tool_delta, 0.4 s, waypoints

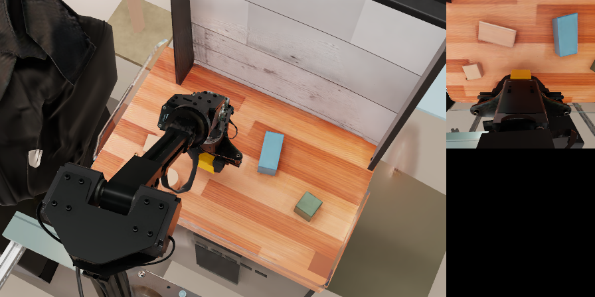R -21 823 313, -1 100 0, 90 0 -44, 29. Camera 887, 0 93 37, 100 0 0

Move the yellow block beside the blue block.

R511527529499500501488
